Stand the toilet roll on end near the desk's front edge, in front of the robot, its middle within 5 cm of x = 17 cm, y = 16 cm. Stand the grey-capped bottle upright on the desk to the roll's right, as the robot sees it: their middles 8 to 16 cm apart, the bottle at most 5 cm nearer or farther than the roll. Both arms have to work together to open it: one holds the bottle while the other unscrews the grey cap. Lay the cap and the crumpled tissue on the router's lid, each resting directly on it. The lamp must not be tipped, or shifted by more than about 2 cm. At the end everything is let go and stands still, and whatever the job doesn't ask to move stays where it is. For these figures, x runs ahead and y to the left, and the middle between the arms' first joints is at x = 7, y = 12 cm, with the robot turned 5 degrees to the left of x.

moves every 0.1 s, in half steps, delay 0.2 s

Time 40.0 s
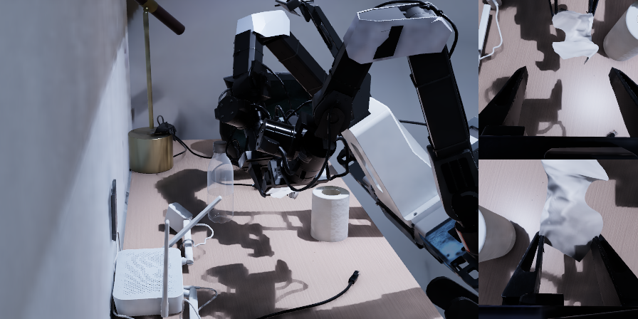C518 R519632597523573436406499465044 L523620575479565573596500528081

R492500501
R492500501
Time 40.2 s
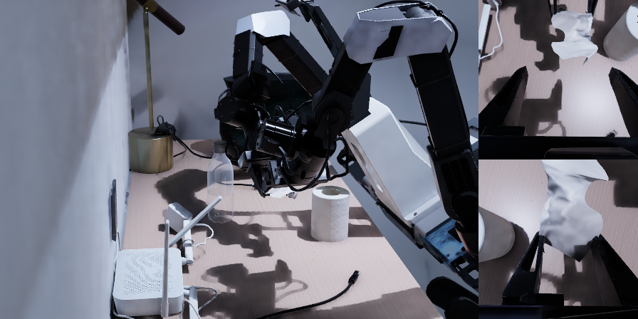C518 R519632597523573436406499465044 L523620575478565573596500528081

R494500501
hold
hold
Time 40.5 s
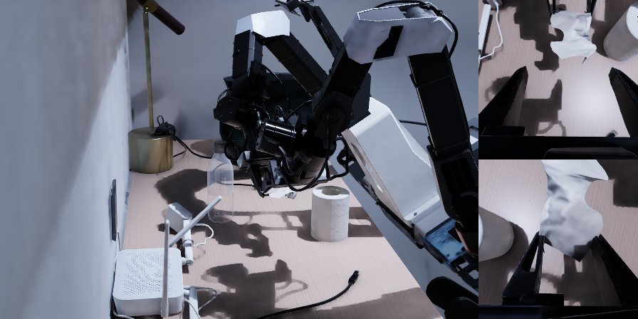C518 R519632597523573436406499466044 L523620575478565573596500528081

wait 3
L500514516
L500526532
L502540551
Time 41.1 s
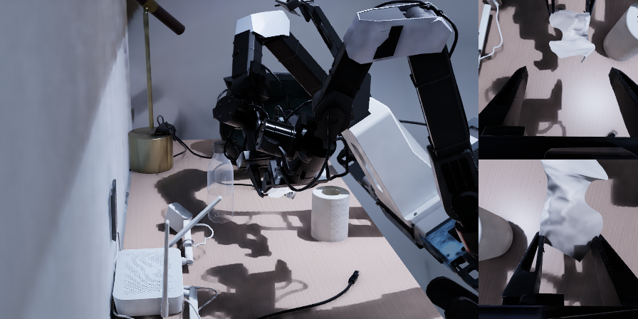C518 R518632597523573435406499466043 L523620576478565573596501529081

L499550558502504496500
L499550556503504494500
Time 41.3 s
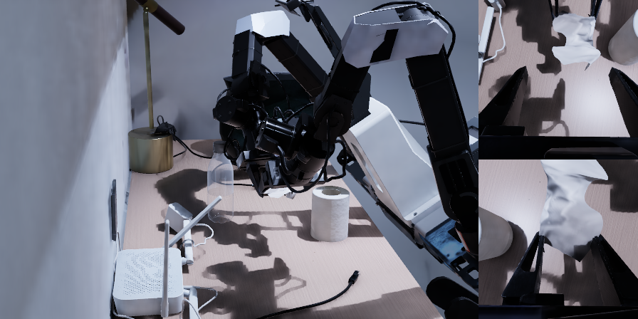C518 R518632597523573435406499466043 L522622579476565572595502530081

L500548548501504494500
L505532529500504496460
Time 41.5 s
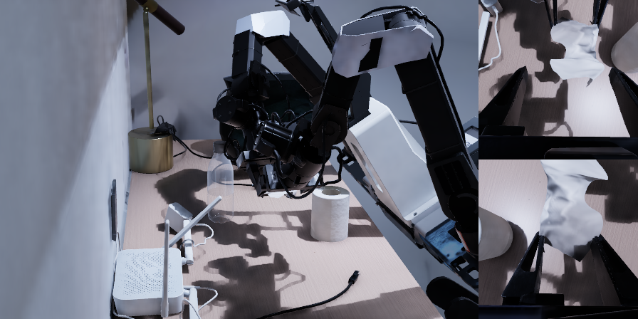C518 R518632597523573435406499466043 L520626584476564573595502530081

L507518513500502496460
L506508503500502496460
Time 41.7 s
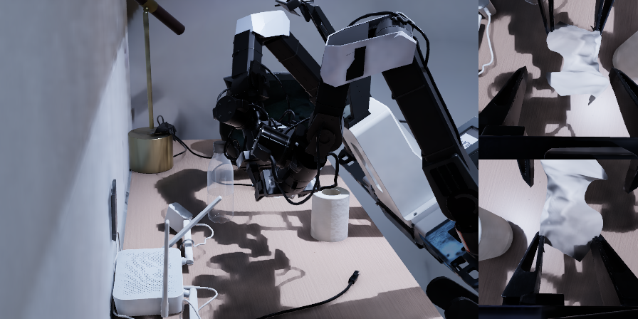C518 R518632597523573435406499466043 L520629587477564573596501529074

L502502502500500498460
L502502500500500500460
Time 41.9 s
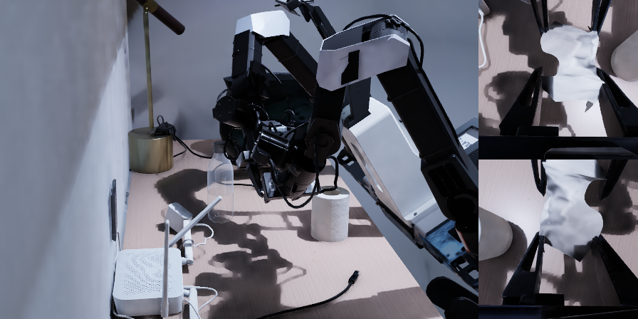C518 R518632597522573435406499466043 L521631588478565573596500529045

L502502500500500500460
L502502500500500500460
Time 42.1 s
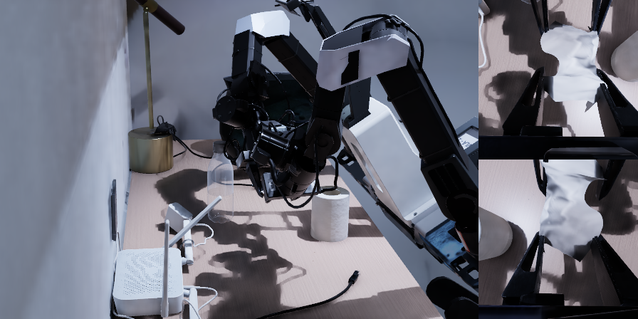C518 R518632597522573435406499466043 L520631588478565573596500529045

hold
hold
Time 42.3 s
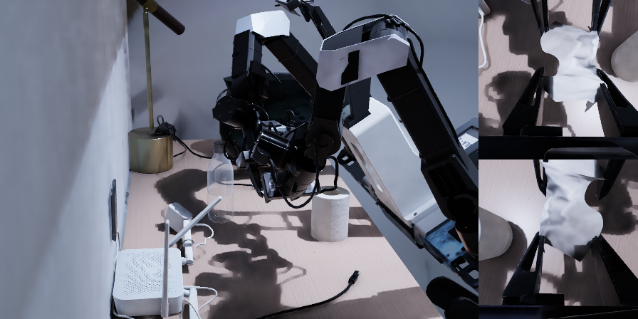C518 R518632597522573435406499466043 L520631588478564573596500529045

hold
hold
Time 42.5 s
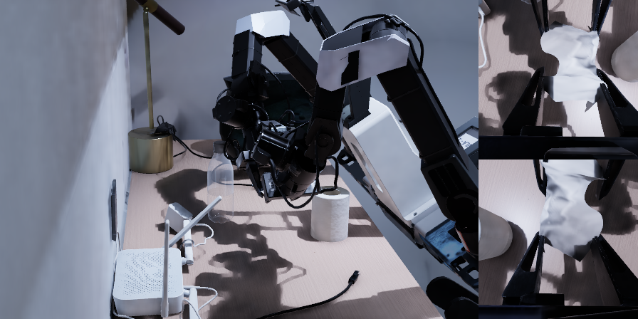C518 R518632597522573435406499466043 L520631588477564573596501529045

R500500500500500500529
R500500500500500500529
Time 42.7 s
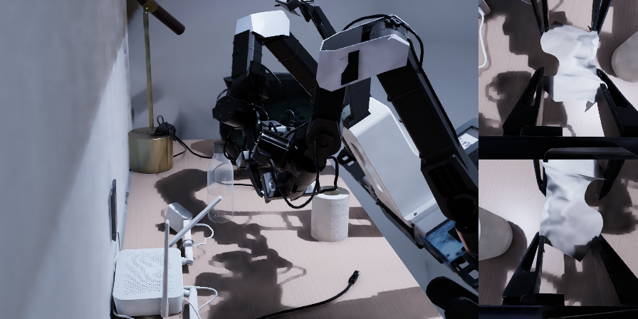C518 R518632597522573435406499466043 L520631588477564573596501529045

R500500500500500500525
R500500500500500500506
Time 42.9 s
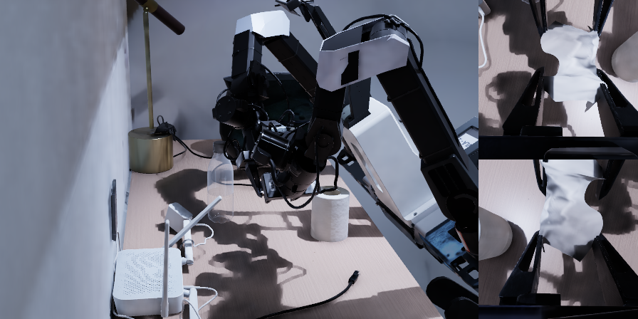C518 R518632597522573435406499466056 L520631588477564573596501529045

hold
hold
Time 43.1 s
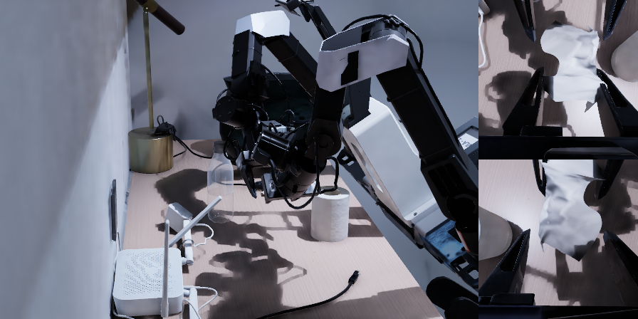C518 R518632597522573435406499466071 L521631588478565573596500529045

hold
R496484514500500500523 L504484484
R491470527500500500523 L510470467
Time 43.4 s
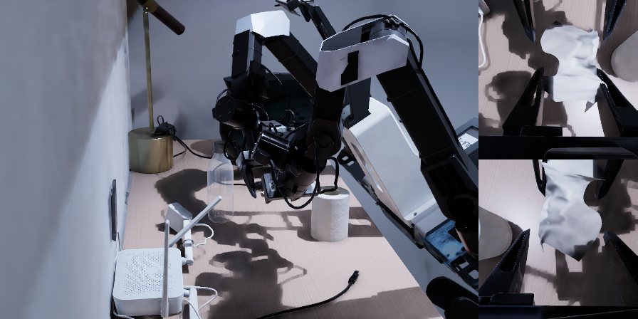C518 R518632597522573435406499466071 L521631588478565573596500529045

R475438539496500504513 L489462436498480502490
R460418548491500505500 L468462412493458505490
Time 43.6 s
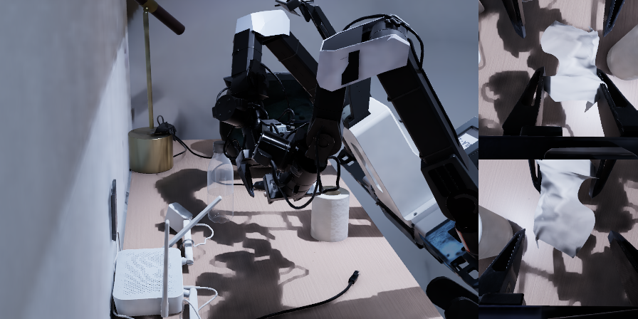C518 R518630599523573435406499465093 L523630587481565574596497527045

R441418560483506506500 L449476401491436509490
R426426568477512505500 L439490398489424509490
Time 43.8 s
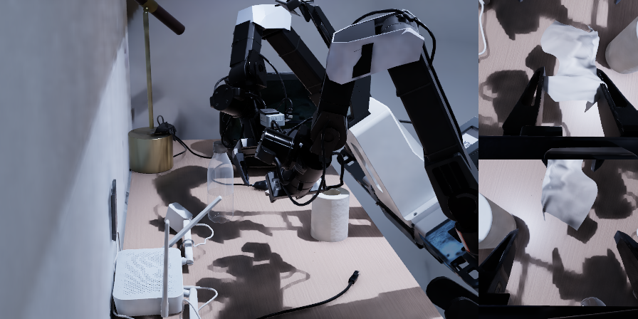C518 R515623603523572434407497464094 L521627580472566570592498539045

R418448581477516503500 L427504405491422509490
R417462587480516502500 L418512412495424507490
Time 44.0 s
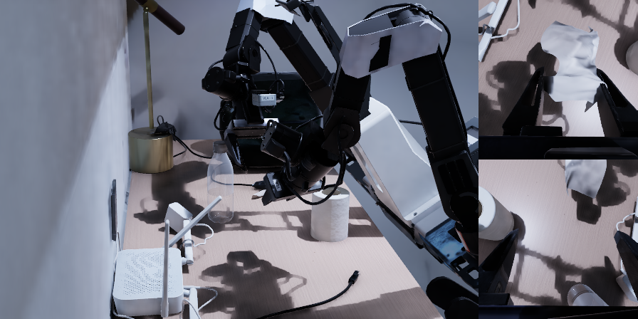C518 R511616607521567429406493466094 L516626573459567562583500556045

R417484591476518497500 L406520425501430510490
R416500595474520495500 L401534436503434508490
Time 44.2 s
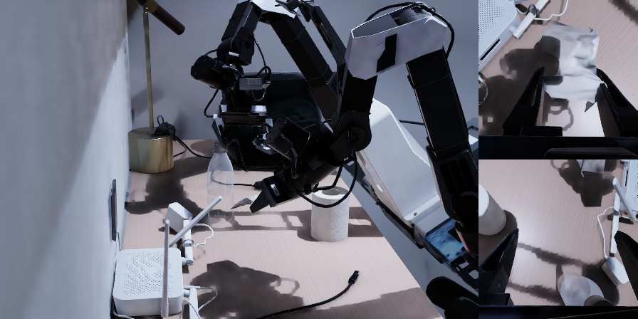C518 R503611614518560422405490470094 L508626564441567546564504576045

R437544593473520489500 L398546446505436509490
R458580586472516483500 L395550453505440511490
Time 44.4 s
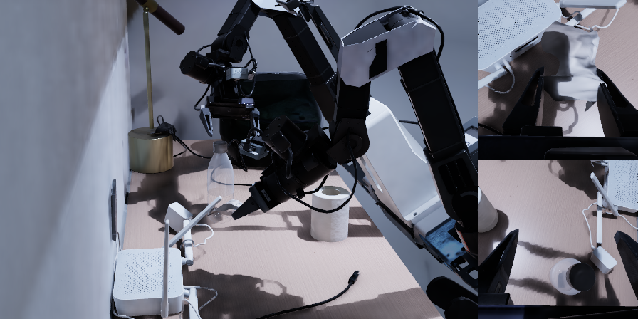C518 R496607622515551415404488476094 L499626556429563530543506590045

R481610574475512477500 L396558460507442513490
R493620564477510475500 L396562462508440515490
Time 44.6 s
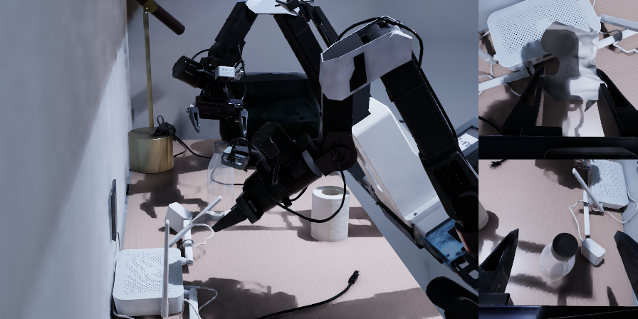C518 R490611632512536408402489483094 L486630548419558509515505599045

R499598546480508480500 L416568474505456511490
R498576536486506484500 L435574486503472506490
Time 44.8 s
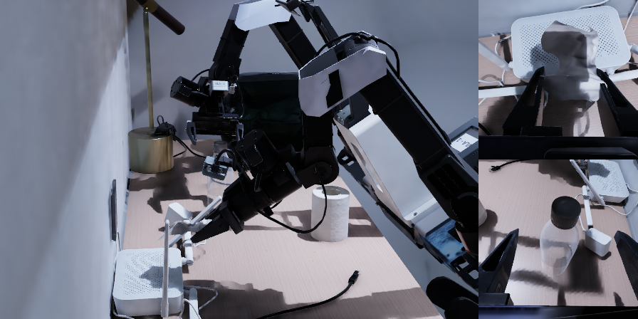C518 R488619636512529405401493486094 L478632544416554496498503600045

R500540518493502493500 L461572493502486500490
R499518510 L474568497
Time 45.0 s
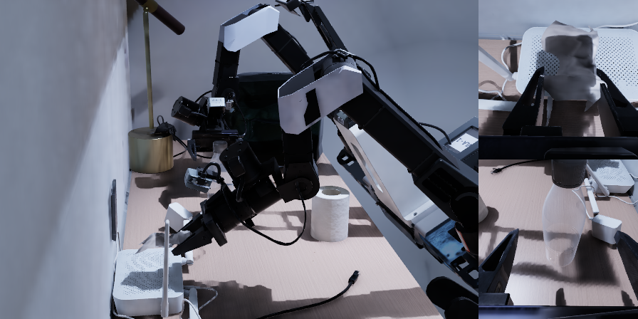C518 R488628640511521403401499488094 L470636542415550485483501599045

R500504502 L490550499
L496534498
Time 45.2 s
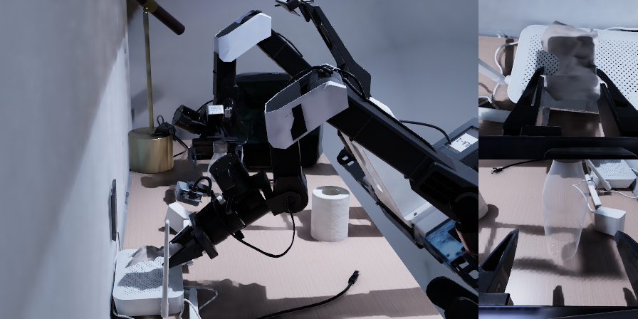C518 R488631642511519402401501489094 L466644542415550482480501598045

L498516498
L496506498
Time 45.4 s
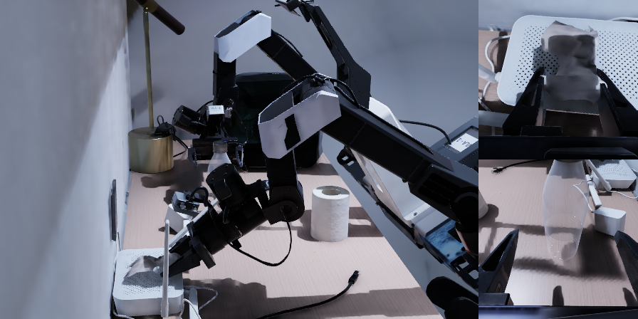C518 R488631642511519402401501489094 L466647542416551482480501598045

L496500496
L496498496
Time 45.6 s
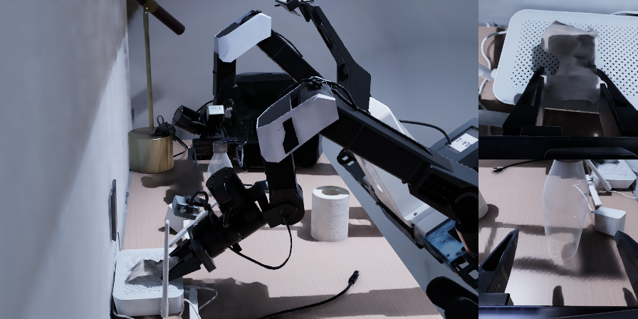C518 R488631642511519402401501489094 L466648542416551482480501598045

L496498496
L496498496
L498500496
hold
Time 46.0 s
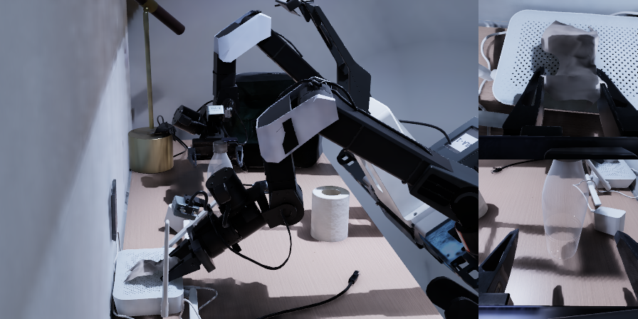C518 R488631642511519402401501489094 L466648542416551482480501598045

hold
hold
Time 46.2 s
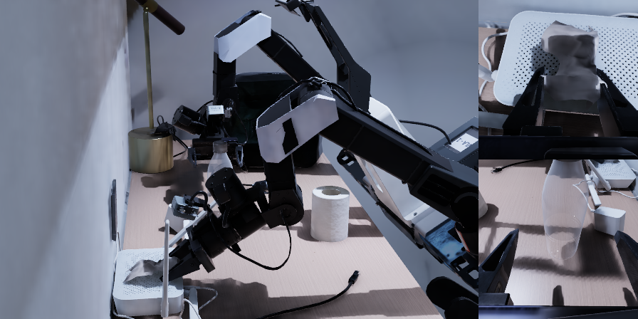C518 R488631642511519402401501489094 L466648542415550482480501598045

hold
R504508482 L500500500500500500529
R506518462 L500500500500500500529
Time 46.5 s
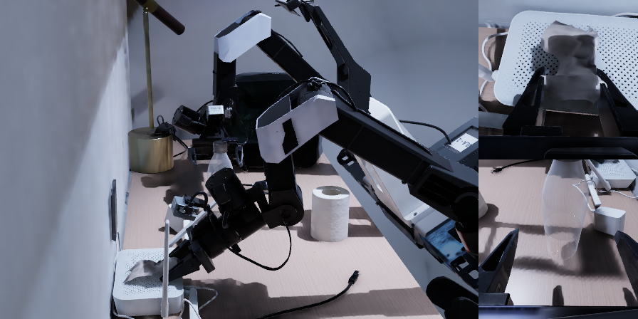C518 R488631642511519402401501489094 L466648542415550482480501598045

R512528445500500500486 L500500500500500500524
R518534436498498498486 L500500500500500500506
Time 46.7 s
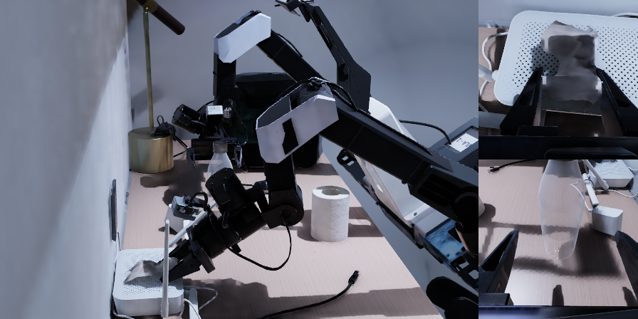C518 R487632641510520402400500490094 L466648542415550482480501598058

R517530440498496500491 L508480501
R516528446 L516460504
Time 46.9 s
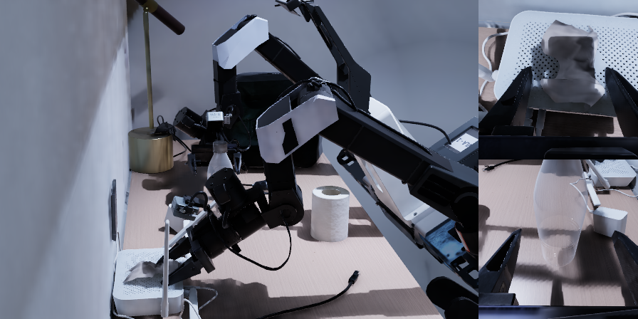C518 R488635636509520402400500491085 L466648542415550482480501598072

R510514467498498500460 L528430515493512495488
R506504485498498500460 L537406526485524490488
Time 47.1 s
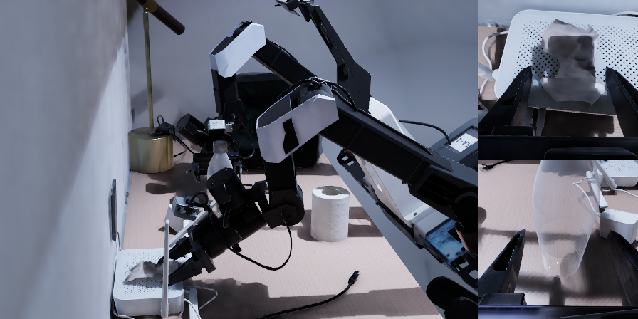C518 R489638630510520402400501490080 L467647541416551482480501598072

R503500494500500500460 L543404547472548483492
R502500496500500500460 L543412559462566477500
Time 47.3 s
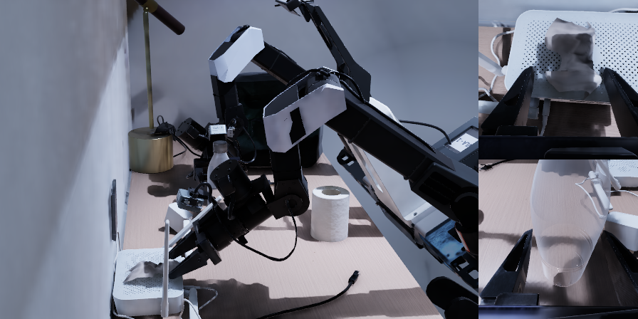C518 R490639628510519402401501490057 L471642543418556485487508599062

R502480496500500500460 L549422560461572475500
R503460494500498500460 L549424560461572475500
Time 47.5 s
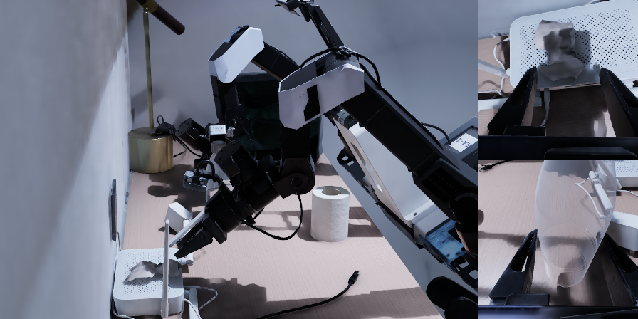C518 R490639628510519402401501490057 L475637547421561493505518598061

R514456469 L546424556464572478500
R523460440497498506490 L546426556466572478500
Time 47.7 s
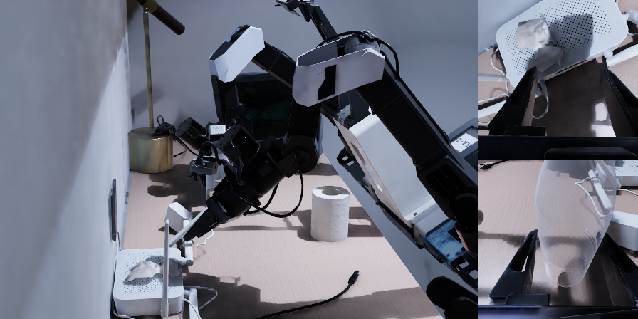C518 R490639628510521403400502491057 L481633553429570503533530589061

R541474410496496504490 L546434552466572478500
R552482395494496501490 L549438550468572478500
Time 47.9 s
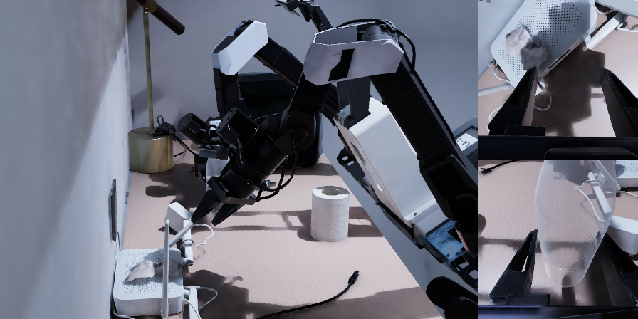C518 R490636625509522403400502492057 L486628558438578510558536573061

R557488388494496501490 L549444548471574476500
R557490388494496501490 L551448546471574476500
